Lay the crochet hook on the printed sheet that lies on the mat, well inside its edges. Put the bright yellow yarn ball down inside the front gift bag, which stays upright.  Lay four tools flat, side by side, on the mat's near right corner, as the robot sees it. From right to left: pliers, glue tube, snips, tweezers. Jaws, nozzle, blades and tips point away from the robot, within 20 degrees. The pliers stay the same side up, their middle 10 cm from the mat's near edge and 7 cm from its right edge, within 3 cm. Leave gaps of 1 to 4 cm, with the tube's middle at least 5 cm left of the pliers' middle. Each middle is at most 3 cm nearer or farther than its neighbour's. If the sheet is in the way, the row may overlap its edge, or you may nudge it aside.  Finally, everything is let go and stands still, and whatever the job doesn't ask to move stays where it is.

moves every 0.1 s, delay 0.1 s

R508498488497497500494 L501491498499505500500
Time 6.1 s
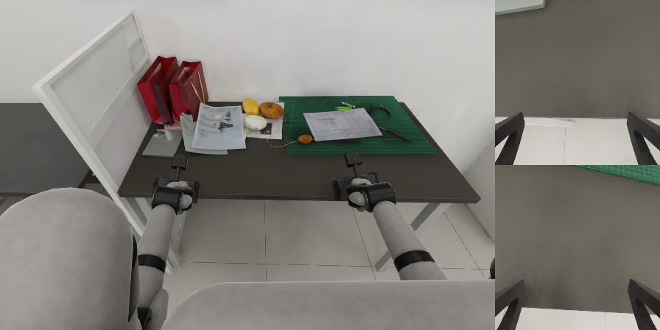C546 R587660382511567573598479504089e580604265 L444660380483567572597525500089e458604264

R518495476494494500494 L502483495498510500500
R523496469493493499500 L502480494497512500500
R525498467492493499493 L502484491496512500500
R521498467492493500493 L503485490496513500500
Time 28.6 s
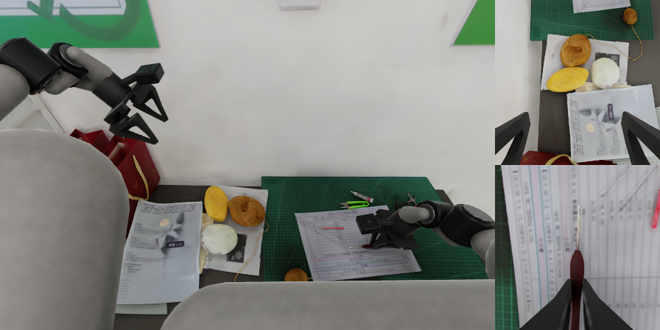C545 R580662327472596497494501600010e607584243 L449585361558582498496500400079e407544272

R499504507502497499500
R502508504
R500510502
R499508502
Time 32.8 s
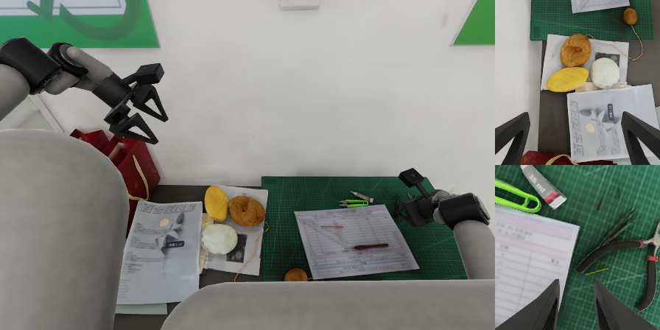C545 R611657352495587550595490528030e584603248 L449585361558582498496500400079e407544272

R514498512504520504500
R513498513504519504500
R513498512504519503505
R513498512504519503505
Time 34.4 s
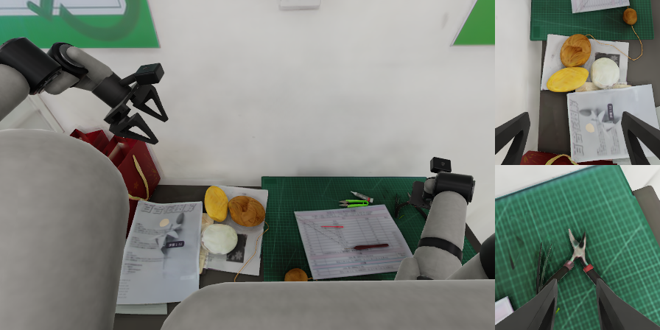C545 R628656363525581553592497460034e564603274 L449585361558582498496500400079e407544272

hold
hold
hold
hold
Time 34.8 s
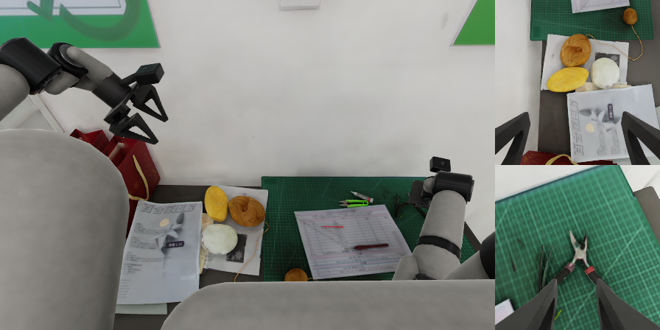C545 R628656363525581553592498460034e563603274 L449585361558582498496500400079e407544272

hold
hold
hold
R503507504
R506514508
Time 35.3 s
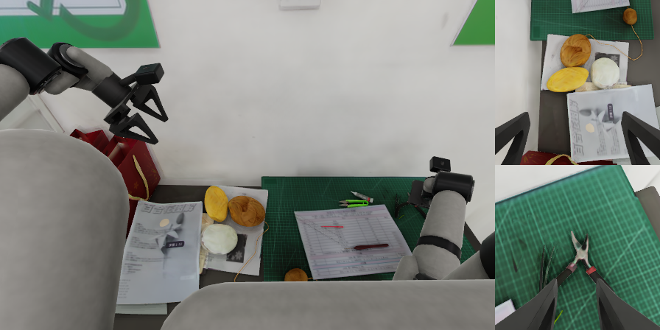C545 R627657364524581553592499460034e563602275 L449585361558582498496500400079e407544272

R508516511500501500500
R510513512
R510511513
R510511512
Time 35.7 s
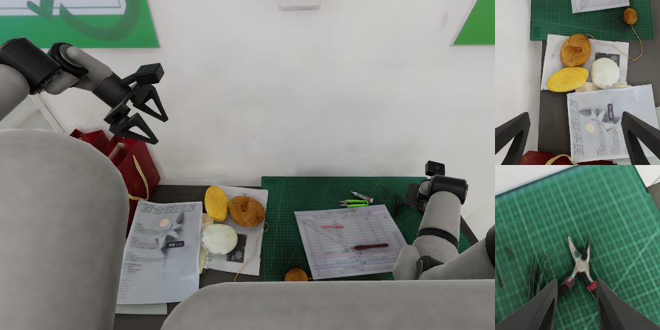C545 R629664367524581553591500459034e566599280 L449585361558582498496500400079e407544272

R508507507
R506501504
R503501503
R503502502
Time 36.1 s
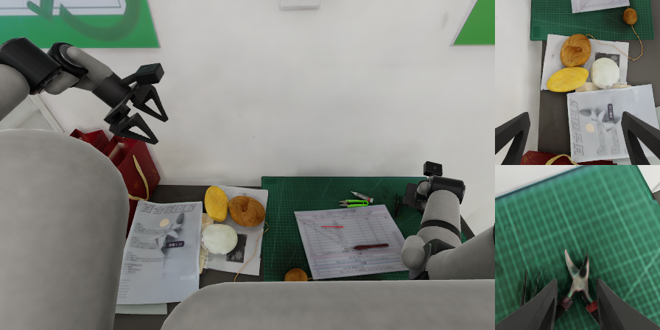C545 R631668370524581553591500459034e569594284 L449585361558582498496500400079e407544272

R504502503
R504503502
R503502500500501499495
R502501499500501499495
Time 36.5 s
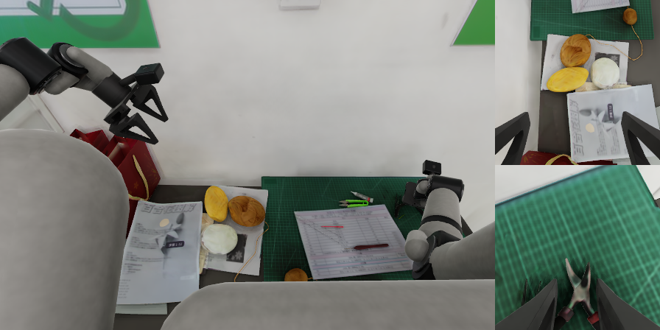C545 R632668372524581554591500459033e570592286 L449585361558582498496500400079e407544272

R502500499500501500490
R501500499500500500490
R500502499500500500490
R500501500500500500490
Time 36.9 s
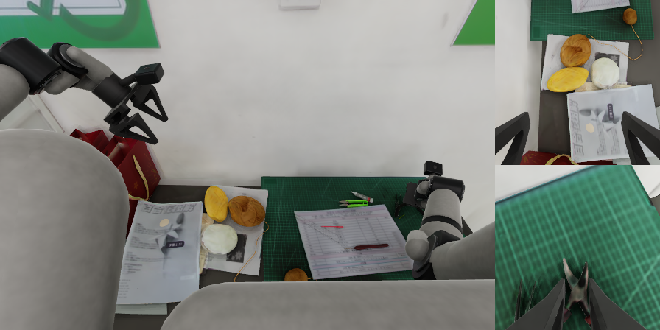C545 R633668371525581553591500458019e570592286 L449585361558582498496500400079e407544272

R500500500500500500491
R499501499500500500491
R500501499500500500495
R500501499500500500495
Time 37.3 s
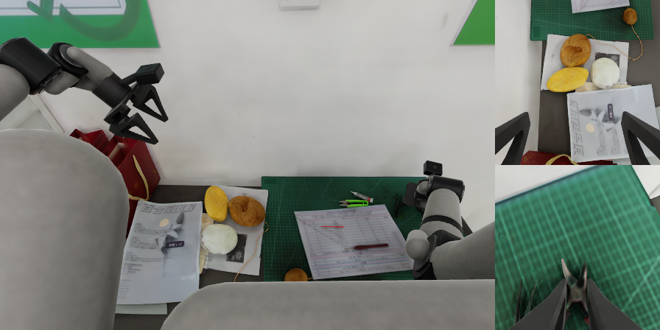C545 R633668372525581554591500458018e570592286 L449585361558582498496500400079e407544272

R500493499500500500495
R500485500500500500505
R500481500
R498481501
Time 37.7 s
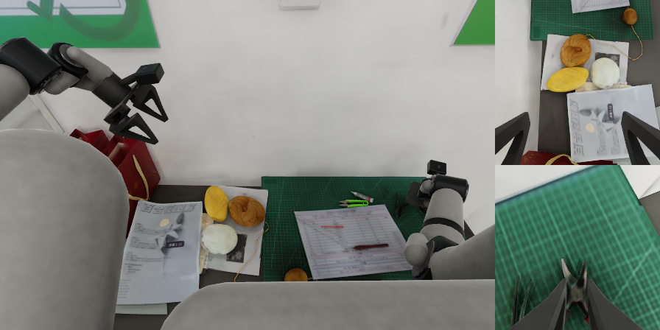C545 R634665370526581553590499457018e570594285 L449585361558582498496500400079e407544272

R499488502
R500496501
hold
hold
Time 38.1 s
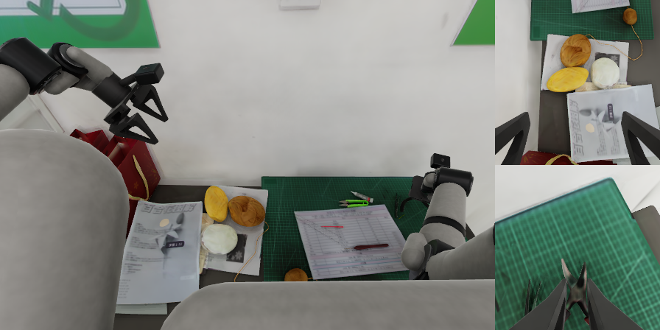C545 R634660371526580554590499457018e569595283 L449585361558582498496500400079e407544272

R502499485499497500500
R505498471499494500500
R509501460499494499500
R509504470498497498500
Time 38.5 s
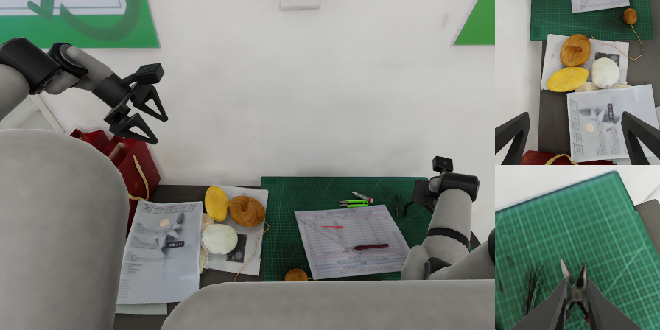C545 R633659366521580556593501463017e568599277 L449585361558582498496500400079e407544272

R507503473498497499500
R507497471500495500500
R510494465500494499500
R508501472499497499500
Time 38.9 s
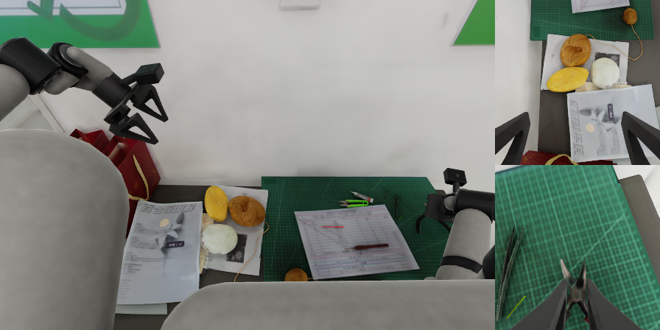C545 R635659354519580557595500469017e570605266 L449585361558582498496500400079e407544272

R505502473499497500500
R504497472501495501500
R507495466501494500500
R508500474499496499500
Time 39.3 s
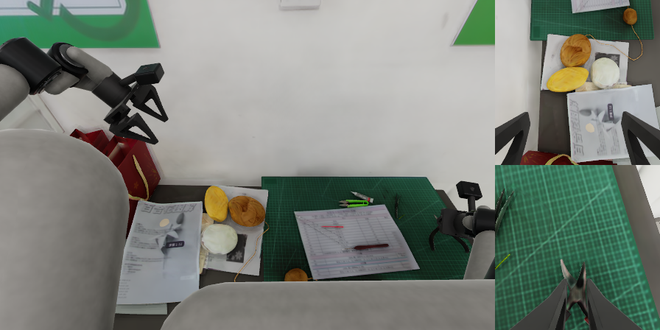C545 R638659342515581557597500474017e571608254 L449585361558582498496500400079e407544272

R504501476500495500500
R504495475501494500500
R509493467501494499500
R505500476500496500500
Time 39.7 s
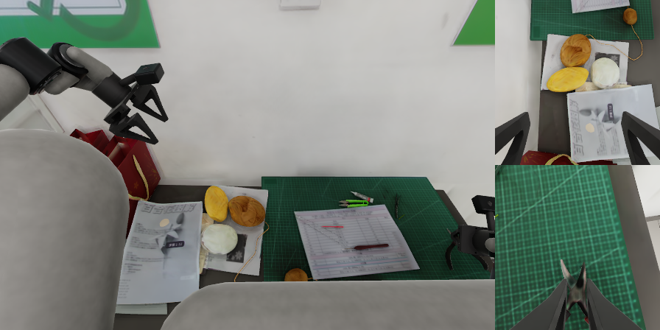C545 R640659331512581558598500480017e572608244 L449585361558582498496500400079e407544272

R502506481500497500500
R502505484501496500500
R504505482500496500500
R504506483
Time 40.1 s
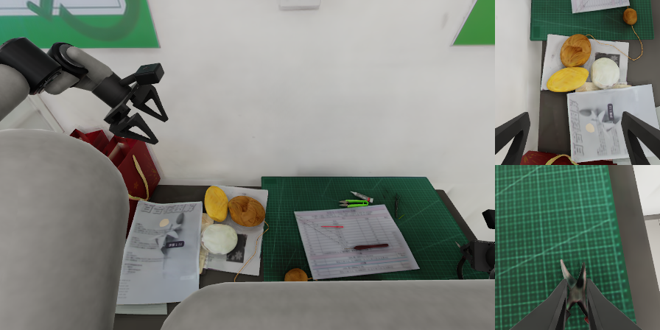C545 R642661322509581558599499485017e572608237 L449585361558582498496500400079e407544272

R500507493
R500508498
R500508501
R500506502501499500500
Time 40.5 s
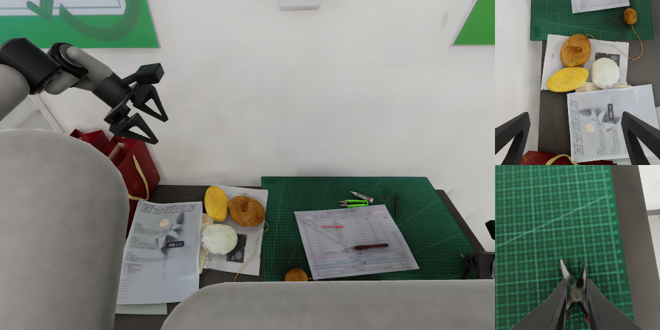C545 R642665318508582557599499486017e572608234 L449585361558582498496500400079e407544272

R500505503e503499499
R501504503
R501505501
R502503501
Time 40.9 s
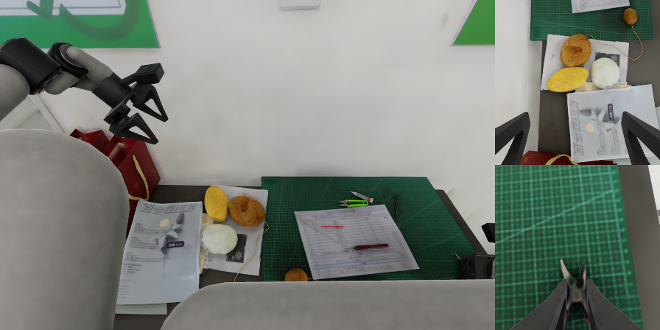C545 R642668318507581558599500487017e573608234 L449585361558582498496500400079e407544272

R501502501500500500515
R500501501500500500515
R500500501500500500510
hold
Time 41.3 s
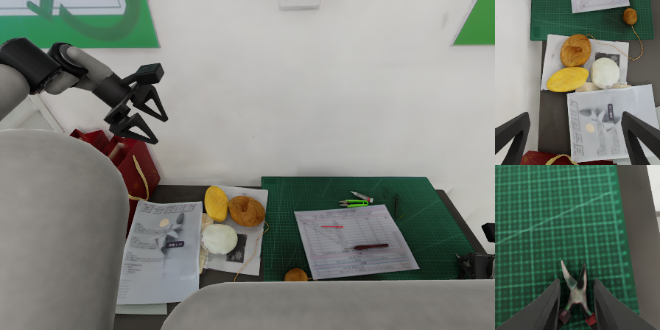C545 R642668319507581558599500488029e573608234 L449585361558582498496500400079e407544272

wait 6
R499486500
R499472500
R491468513499492498500
R483475521497486498500
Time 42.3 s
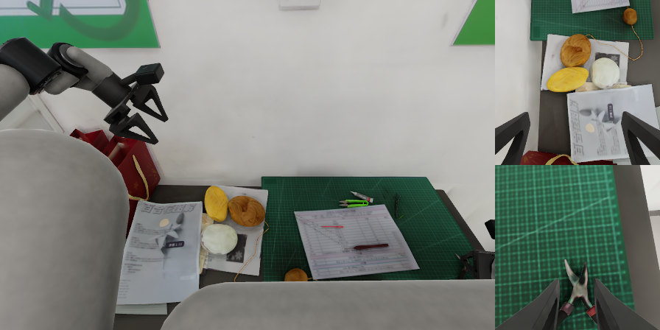C545 R642662319508582557599499488030e574608233 L449585361558582498496500400079e407544272

R485487517498489499500
R487492517497489498500
R482496522496486497500
R483496519497488498500
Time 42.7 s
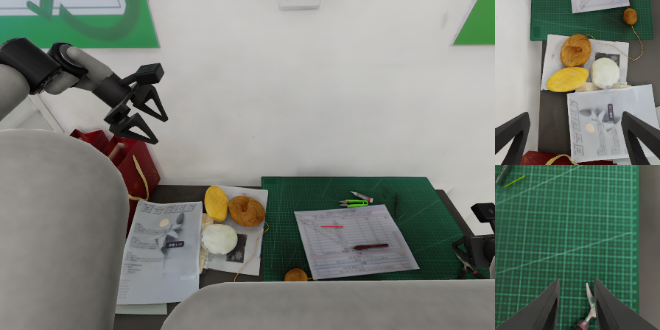C545 R635658326500584555600497505030e579605233 L449585361558582498496500400079e407544272

R486492520497488497500
R482493524496485497500
R483494522498487498500
R489492521498488497505
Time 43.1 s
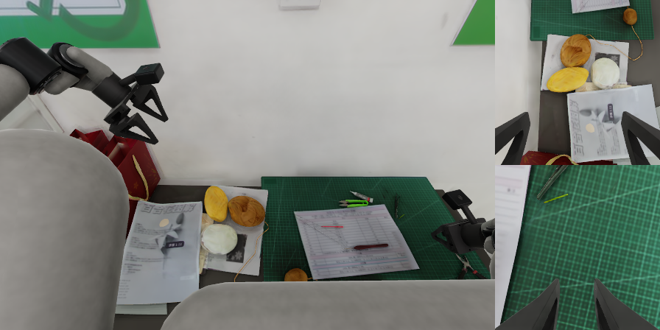C545 R626658335492586550597496523030e585603237 L449585361558582498496500400079e407544272

R484495524496485497505
R483496520497487499500
R488490523498488497500
R484493525496485496500
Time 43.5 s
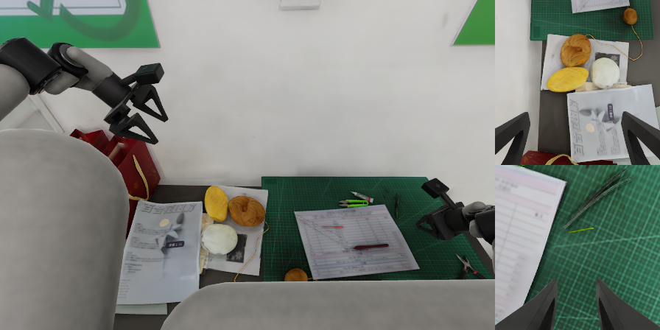C545 R620657343486589544592495539034e591599242 L449585361558582498496500400079e407544272

R482494521497487498500
R488490522498488497500
R485493525496486497500
R483494521497488498500
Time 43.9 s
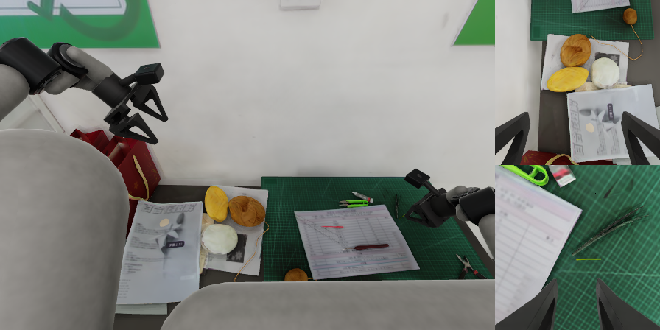C545 R614657350482592536583495555034e596595250 L449585361558582498496500400079e407544272

R487489524499488497500
R485491526497485497500
R484493521497488499500
R487488523499489498500
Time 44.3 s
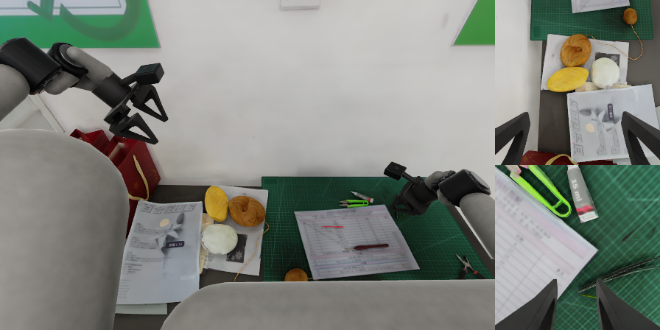C545 R606657359478594527572497569034e598590260 L449585361558582498496500400079e407544272

R486493522498488498500
R483494521497488499500
R490492515499493499500
R492492513500494499505
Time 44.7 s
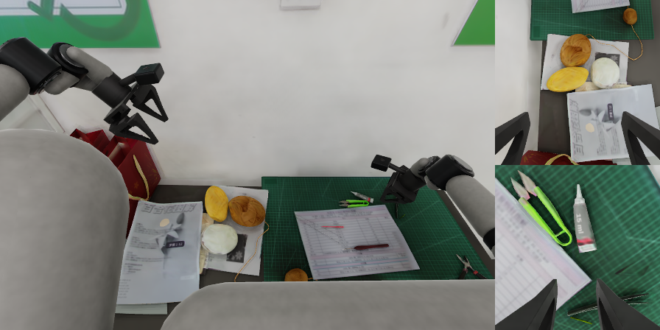C545 R601656366477595521561498579034e598586269 L449585361558582498496500400079e407544272

R491496511499493499505
R489498510498493500500
R491495510499494500500
R494494510499496499500
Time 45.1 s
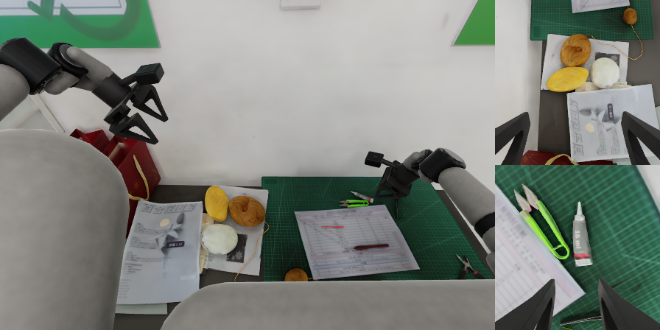C545 R599655369476596517555499583037e596584274 L449585361558582498496500400079e407544272

R493495508499496499500
R491497507499495500500
R493497507499495500500
R495496506499497499500
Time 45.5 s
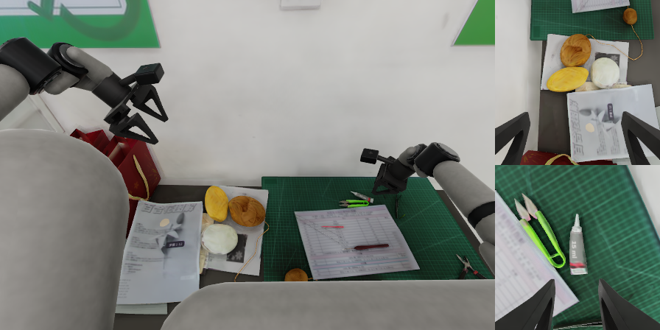C545 R597655372476596515551499586037e595582278 L449585361558582498496500400079e407544272

R496496504
R497497502
R499498500
R499498500
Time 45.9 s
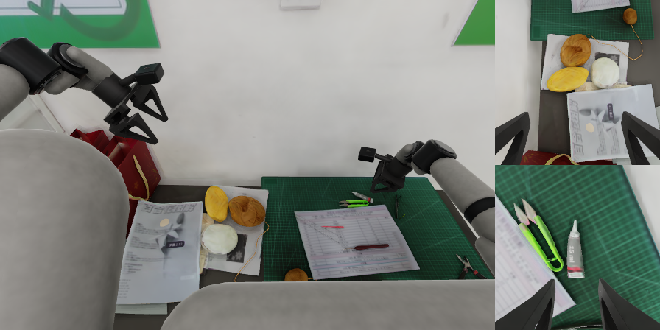C545 R596654373477596515549499587037e594582279 L449585361558582498496500400079e407544272

R499498500
R499498501
R499498501
hold
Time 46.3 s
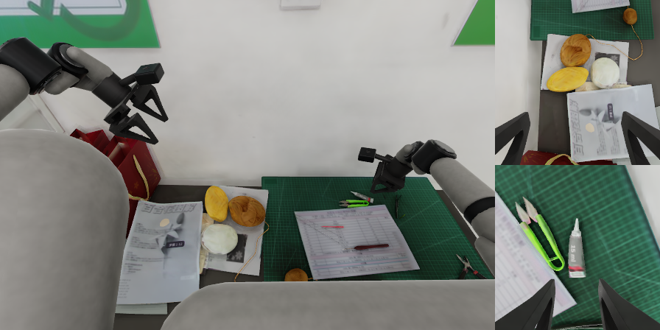C545 R596654373477596514549500587037e594582280 L449585361558582498496500400079e407544272

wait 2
R493509504503498499495
R487518508505497498495
R484525509505498498494
R485528506503498499500
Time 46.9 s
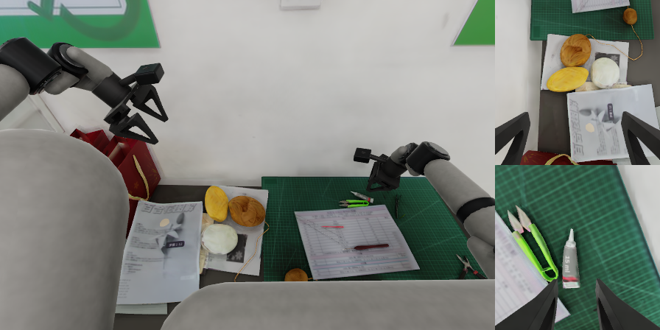C545 R593658375478596517547495588032e592583281 L449585361558582498496500400079e407544272

R491521505
R494514505
R497506506
R498503505
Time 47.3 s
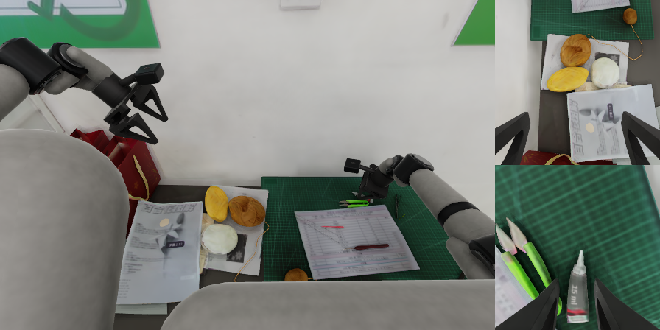C545 R590667376478596517545494589031e587585284 L449585361558582498496500400079e407544272

R500504503
R501504502
R500503503
R499503504
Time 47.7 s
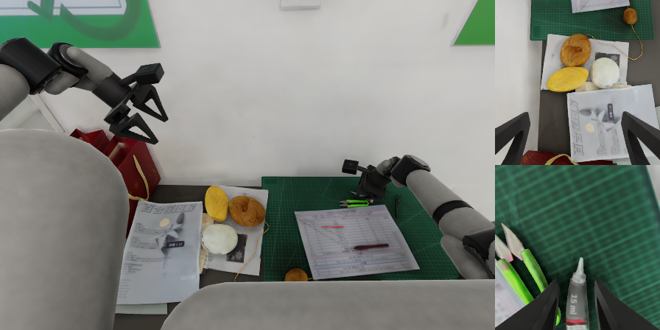C545 R589668376478596517545494589031e585584285 L449585361558582498496500400079e407544272

R500502503501501500495
R500501502501501500495
R501500501501500500490
R502501500501500499490
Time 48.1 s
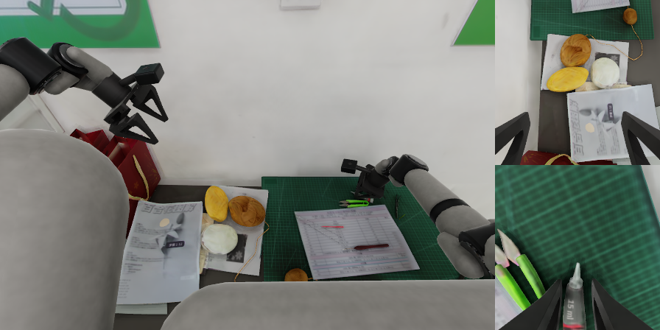C545 R588669377478596518545494589024e584584286 L449585361558582498496500400079e407544272

R502501500501501499490
R502501501501501500492
R501501500500500500493
R501500500500500500493
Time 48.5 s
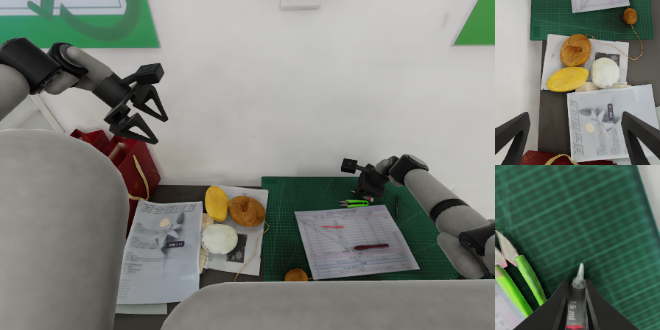C545 R589668378478596519545493589014e584584286 L449585361558582498496500400079e407544272

R500500500500500500495
R500500500500500500505
R500492500
R500485500
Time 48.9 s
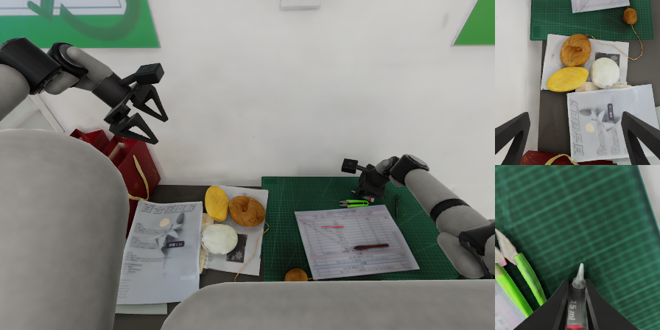C545 R589668378479596519545493589014e585584286 L449585361558582498496500400079e407544272

R500481500
R500482497
R499489497
R498499496
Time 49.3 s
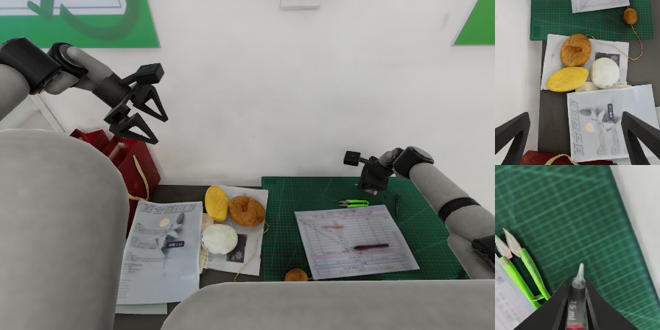C545 R589660379480596521545490589014e588584283 L449585361558582498496500400079e407544272

R498504495
R497503496
R497502497
R497501497
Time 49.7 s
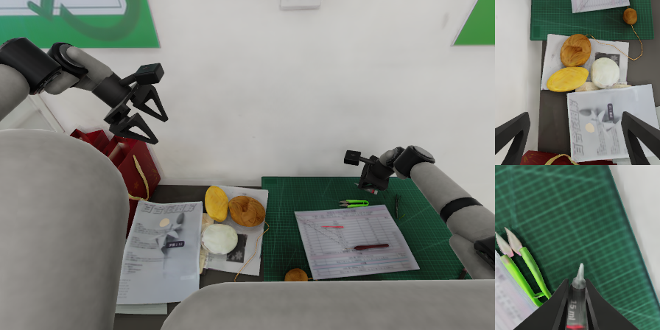C545 R589660379479596520545491589014e588584283 L449585361558582498496500400079e407544272

R498501498
hold
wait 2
R506500486500507500500
R513499473500514500500
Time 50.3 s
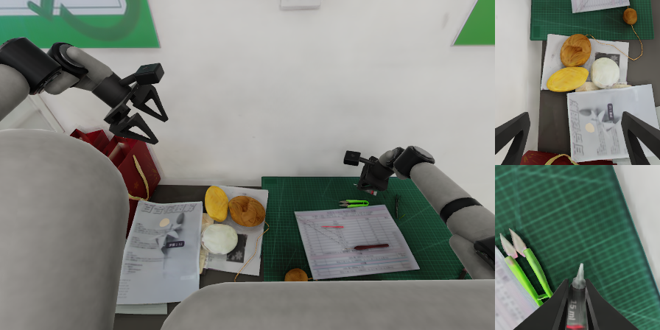C545 R589660378478596520547492588014e589585281 L449585361558582498496500400079e407544272

R514503474500511499500
R518504474500512498500
R517499472500515499500
R512498479501510499500
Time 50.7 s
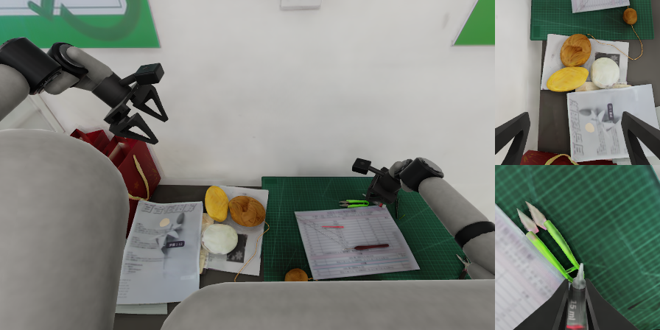C545 R593661367482596522562494578014e593590270 L449585361558582498496500400079e407544272

R515501476501511499500
R516499472501515499500
R513500477500511499500
R513502476500511499500
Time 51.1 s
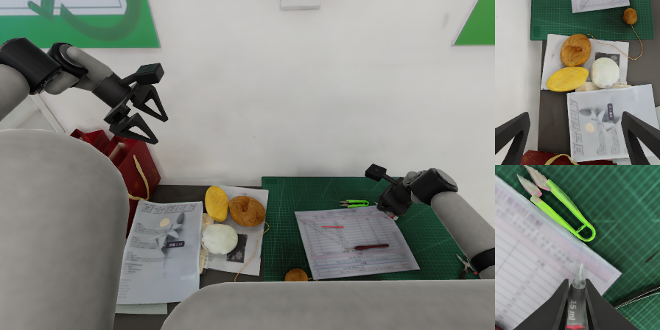C545 R598660356486596525575494566014e595593260 L449585361558582498496500400079e407544272

R515498473501514499500
R514497479501511498500
R511502476500511499500
R514499472501515499500
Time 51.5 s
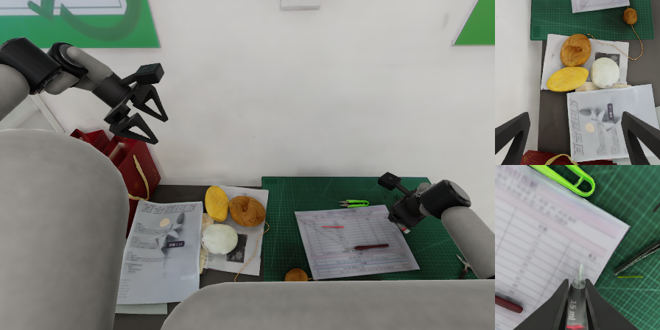C545 R602660347490596526585494553014e594596251 L449585361558582498496500400079e407544272

R514498478501512499500
R509502476500511500500e496504481
R512500472500514500500
R514498478501511498500
